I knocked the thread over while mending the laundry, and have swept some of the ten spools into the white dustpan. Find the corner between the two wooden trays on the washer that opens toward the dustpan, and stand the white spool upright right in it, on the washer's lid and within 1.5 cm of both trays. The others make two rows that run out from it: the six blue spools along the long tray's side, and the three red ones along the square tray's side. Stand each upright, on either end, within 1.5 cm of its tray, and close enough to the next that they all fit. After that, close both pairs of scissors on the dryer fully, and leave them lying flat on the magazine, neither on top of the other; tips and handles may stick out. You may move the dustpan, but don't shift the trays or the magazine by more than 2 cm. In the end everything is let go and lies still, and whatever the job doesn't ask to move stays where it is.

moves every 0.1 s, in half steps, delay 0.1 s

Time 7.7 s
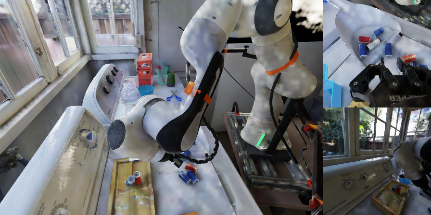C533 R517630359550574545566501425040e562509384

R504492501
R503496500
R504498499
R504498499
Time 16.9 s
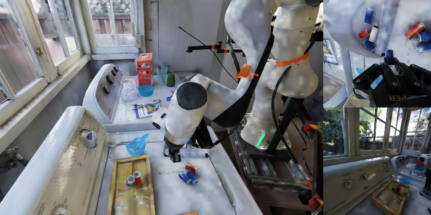C533 R507624358489593536513537408023e589488389

R475494497490520549490
R475496497487520549490
R475496497485520548490
R475498497484520549490
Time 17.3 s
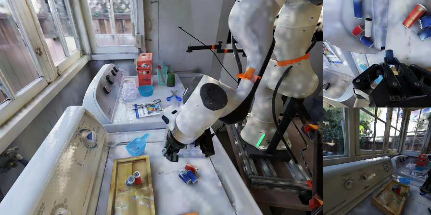C533 R503624358470590532495532405023e592487391

R473500498483520548490
R472500497481520546490
R472504497480518548490
R470506495477518548490
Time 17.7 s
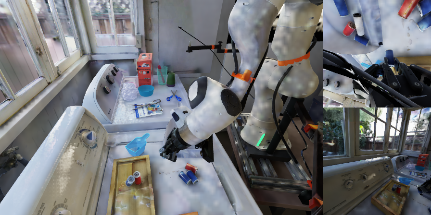C533 R500624358452583528479521404023e593487391

R470512495477516545490
R472518494478514541490
R469522497486510528490
R466524500493506518490
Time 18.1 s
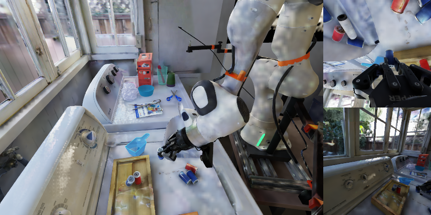C533 R498625359438575523470504405023e592487391

R465520501497504511490
R465514498500502508490
R462514495500502508490
R460516497501502507490
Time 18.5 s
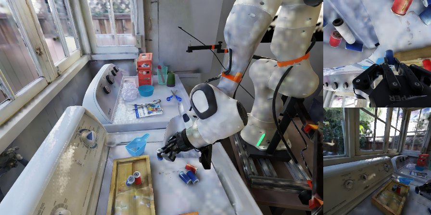C533 R498628360436573522468501405023e590488390

R463516497501500507490
R463516497501500507490
R465516495501500507490
R468512495501500507490
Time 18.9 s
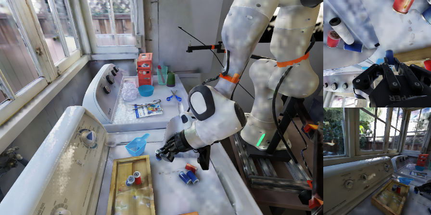C533 R496629361436573522468501405023e588489390

R469510494501500507490
R469506494501502507490
R469506494501502507490
R470504495501502507490
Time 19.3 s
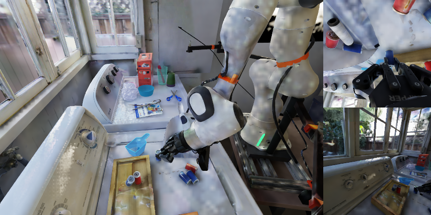C533 R496630360436573522468501405023e587489389

R470506495501502507490
R476506496501500507490
R483506494
R493504496
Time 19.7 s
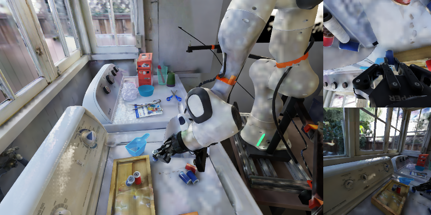C533 R493630360434571523467500406023e585490389

hold
hold
R501496501
R503496503
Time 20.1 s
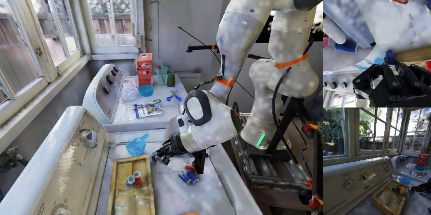C533 R492631360433571523467500405023e584491388

R503496503
R503496500
R503496500
R503496500
R503496503
R503496503
R503500500
R501502499
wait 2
R501502499500500500514
hold
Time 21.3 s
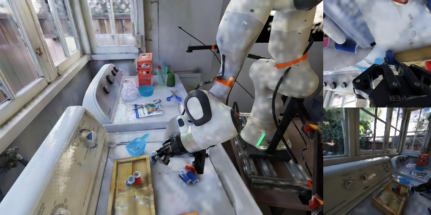C533 R492631360433571523467500405023e584491388

hold
R500502500501500499496
R501502501501500499489
R501502501501500499490
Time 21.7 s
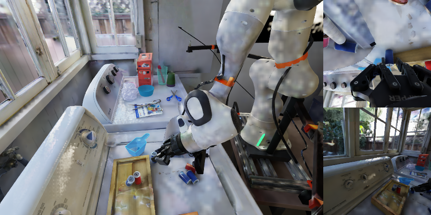C533 R492631359433571523467500405031e584491388

hold
hold
hold
hold
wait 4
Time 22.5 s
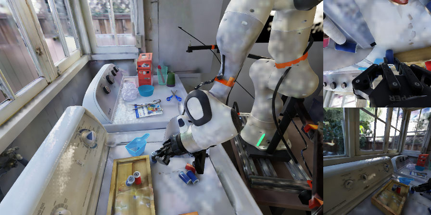C533 R492631360433571523468500405026e584491388

R501498499
R503494497
R507488496
R509480494
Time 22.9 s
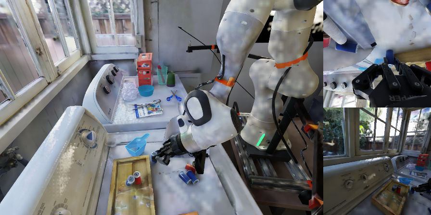C533 R492631360434571523467501405026e584491388

R516466493
R523452492
R531442497496498487500
R540436503492498472500
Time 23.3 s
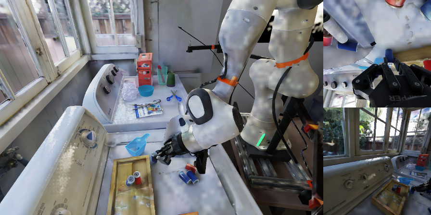C533 R494629359435572524467502406026e586490389

R544440516488496459513
R542446529483494455513
R541456541483492455511
R542466546482492453500
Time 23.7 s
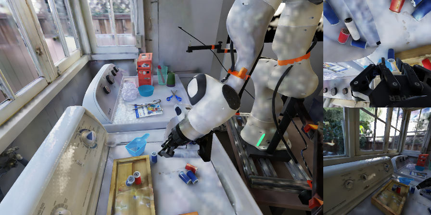C533 R500623361453585522467506406038e595486393

R543474544482490453500
R542478543481490455500
R541482547481490455500
R539486554483492455500
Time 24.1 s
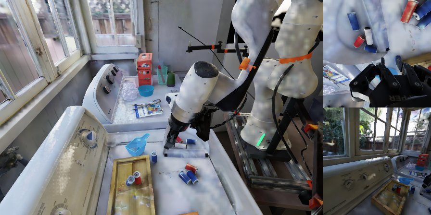C533 R507621367477596514471507405039e601483397

R538488553485492456500
R533490548485492456500
R528492546485492456500
R522494545486494455500
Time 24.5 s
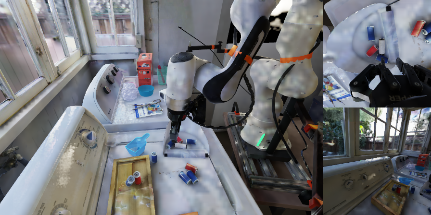C533 R515622376503600505476506403039e602483399

R519502545485496453500
R514512545486496455500
R498514535490498467500
R494518531492498472500
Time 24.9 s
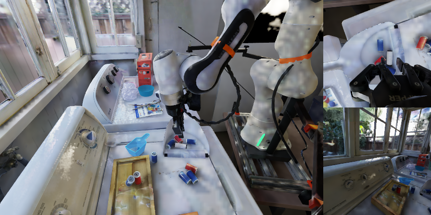C533 R523622382527596498480503402039e598484400

R496518527493500473500
R496518527493500473500
R490514524495500480500
R486514522497502483500
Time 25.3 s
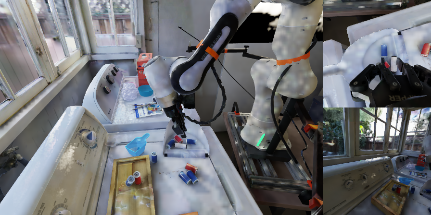C533 R526624385541591494482501402039e591486399

R487512518497502486500
R487512515497502486500
R487514515497502486500
R489514517497502486500
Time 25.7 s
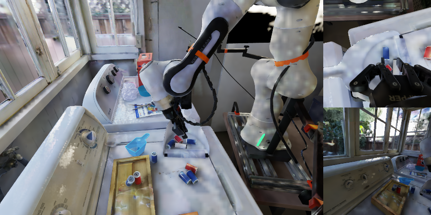C533 R528626385549587492483500401039e586489398

R486512517499502490500
R481508515500502494500
R479504515
R477500514
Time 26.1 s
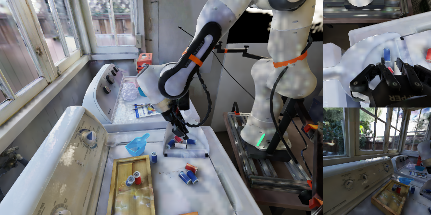C533 R529628386554584491484499401039e582490398

R480498514
R480498514
R483498514
R487500510
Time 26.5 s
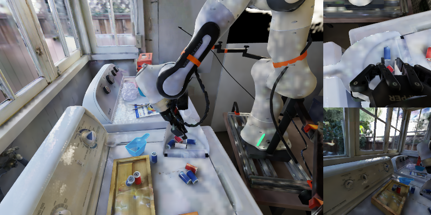C533 R527628387553584490484499401039e581491398

R494502506
hold
hold
hold
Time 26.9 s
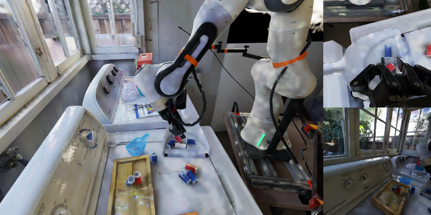C533 R526628388553584490483499402039e580491398

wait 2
R510512499501500501493
R520524497503502503493
R520524497503502503494
R521530496
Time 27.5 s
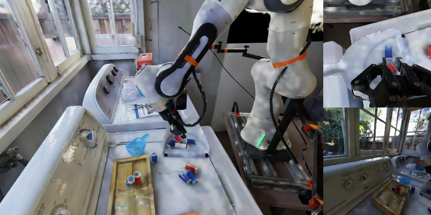C533 R527629388554583490483499402031e580492398

R517532494
R514532494503502506500
R513532493501502507500
R513530493500502506500
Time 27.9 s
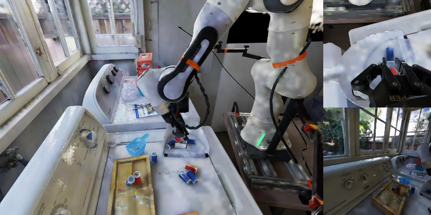C533 R530632388555583491483500401031e580492398

R511528492
R509524492
R506522492500502506500
R507522490500502506500
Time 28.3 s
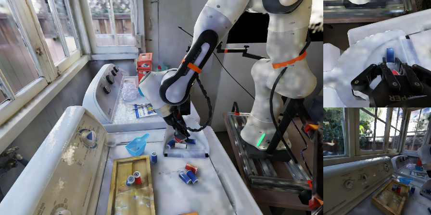C533 R532635388555583491483501401031e579492398

R506522492500502506500
R506520492500502506500
R503516492500502506500
R501514493499502507500
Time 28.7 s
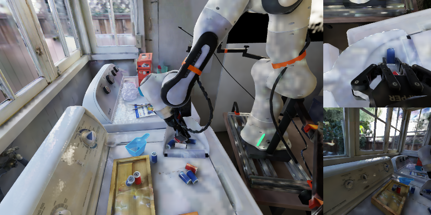C533 R532636387555583492483501401031e578493397

R500512492499504507500
R501510493499504507500
R501510493499504507500
R501506493
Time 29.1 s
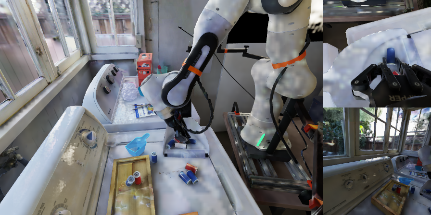C533 R532637387554584491483501401031e578493397

R503502494
R501496496
R501494499
R501494499
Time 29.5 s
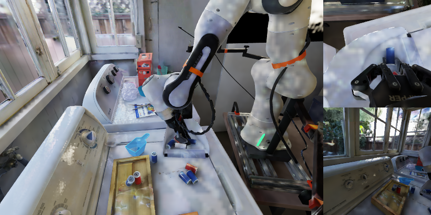C533 R532638387552585490482500402031e578493397

R501496499
hold
hold
hold
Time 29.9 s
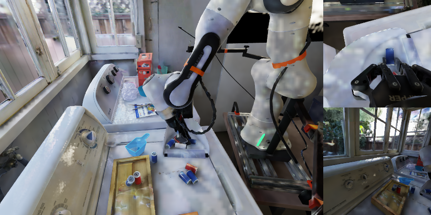C533 R533638386552585490482500402031e579492397

R500500500501500499469
R500500500501500499469
R499500501501500499471
R499500501501500499477
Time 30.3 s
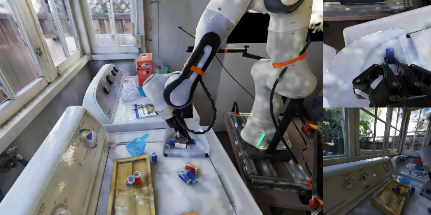C533 R533638386552585490482500402023e579492397

R499500501501500499477
R499500501501500499477
hold
hold
hold
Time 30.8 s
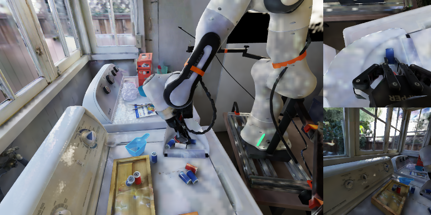C533 R533638386552585490481500402023e580492397

hold
R494478503
R491456503
R493458504
R497466506
R501478507
R506488509
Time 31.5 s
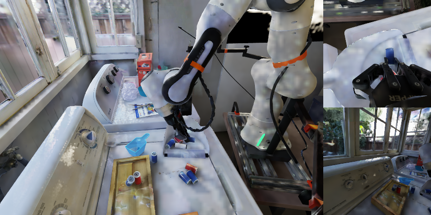C533 R531634386552585490481500402023e581491398

R507492507
R507492507
R504492507
R503494506
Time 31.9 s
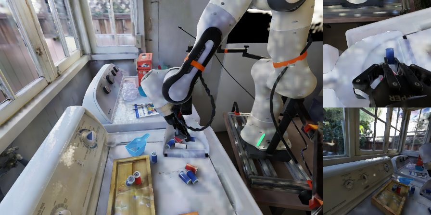C533 R531633386552585491482500402023e582491398

R501494504
R500498503
hold
hold
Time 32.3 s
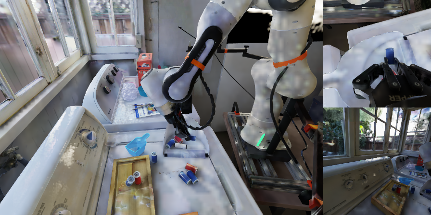C533 R531632387552585491482501402023e582490398

hold
R493484496506500514490
R485466490512502527490
R475458474517504540490
R472454460519506548490
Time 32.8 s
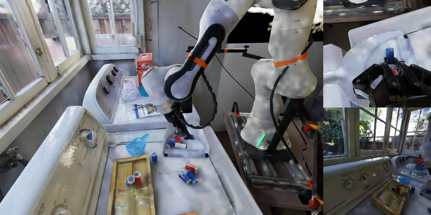C533 R529630387548588494481503402023e585489398

R472458449519506551490
R474466445518506552490
R471474442518506552490
R468480442518506552490
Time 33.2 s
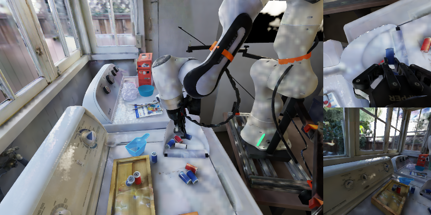C533 R524623381526597503477509403023e598484399

R467484440515506552490
R464486437514506551490
R464490437512506550490
R464492435512506550490
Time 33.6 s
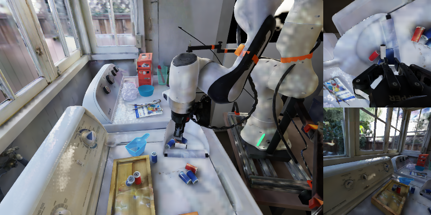C533 R518620373501599514471513405023e604483398

R462496433511506551490
R462498430509504550490
R461504429508504548490
R460510430507504547490
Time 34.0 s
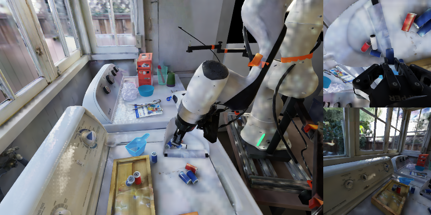C533 R512618366474594524464514408023e606483397

R455518429505504545490
R453524429505504542490
R451530433508504543490
R451534433508504543490
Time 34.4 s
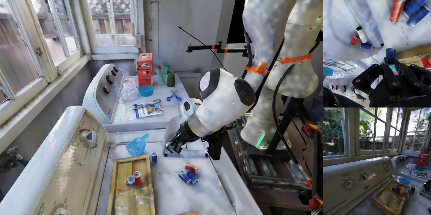C533 R506617359451582530459509409023e602484393

R454540433509504544490
R457546439509504544490
R462556450508502540490
R468562462507502533490
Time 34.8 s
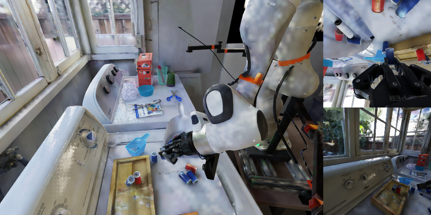C533 R499618353433565536455503411023e594487387

R480558472505500520490
R485554481503500509490
R489548486
R490542490
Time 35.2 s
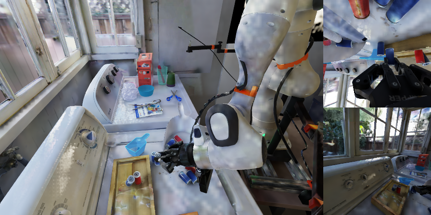C533 R495623351425554539454499411023e586492382

R494536491
R497538494
R499540496501498493490
R500542497501498493490
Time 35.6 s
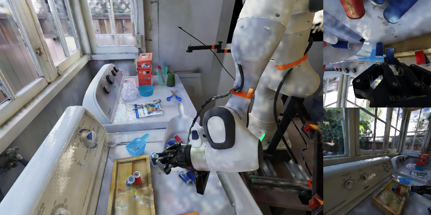C533 R493624351425553539454499411023e584493381

R501542496501498493490
R501542496500498494490
R504538493500498494490
R504536493501498493490
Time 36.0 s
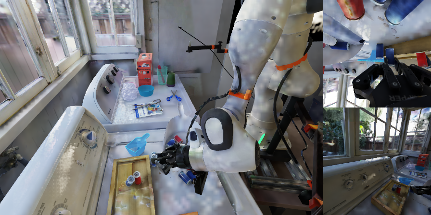C533 R492626352424553539454499411023e582494380

R507532493501498493490
R507530493501498493490
R507530493501498493490
R507530493501498493490
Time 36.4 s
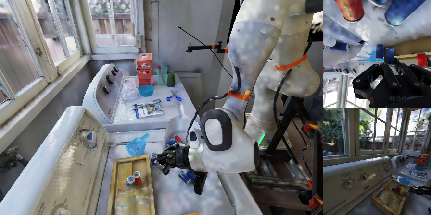C533 R491626352424553539454499411023e582494380

R506528492501498493490
R506520492
R503512492
R503504492
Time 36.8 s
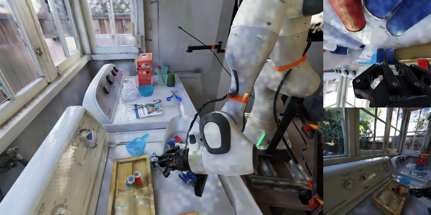C533 R492630352425554539454500411023e580496379

R501498493
R501496496
hold
hold
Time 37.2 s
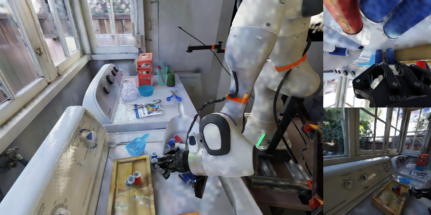C533 R492630351425554538454500411023e579496379

R503498503
R503498503
R501496504
R501496504
R501496504
R501496504
R503498506
R501502507
R503502506
R503502506
R503502503500500500514
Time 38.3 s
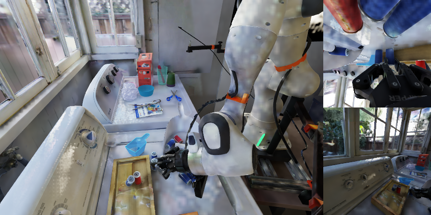C533 R492630351426555538455500411023e580496379

R503502503
R503502503
R503502503500500500496
R503502503500500500489
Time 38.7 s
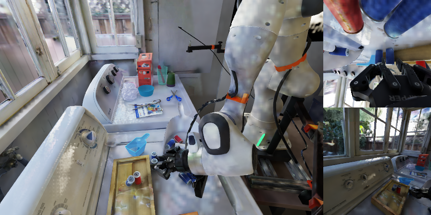C533 R492630351426555538455501411036e579496379

R501500501499500501490
hold
hold
hold
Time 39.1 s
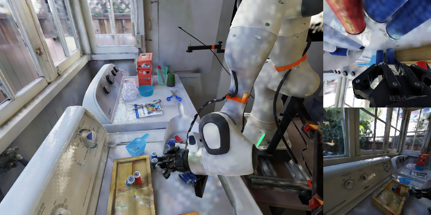C533 R492630352426555538454501411025e580496379

hold
hold
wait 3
R500498497
R503494497
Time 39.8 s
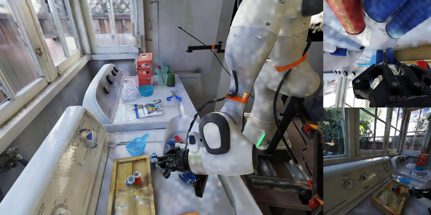C533 R492630352426555538454500411025e580496379

R509488494
R513482493
R520472489
R526462486
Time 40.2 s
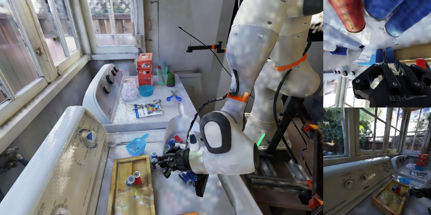C533 R493629351425555537455499411025e581495380

R528466489490502487500
R528474492479504476500
R524480499473504467512
R518482507471504464512
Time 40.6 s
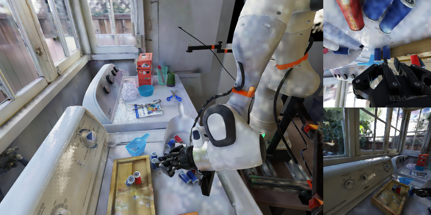C533 R496626348429562533454495411026e586492383

R515488510469504463510
R518492510468504462500
R518496507468504462500
R517498506468504462500
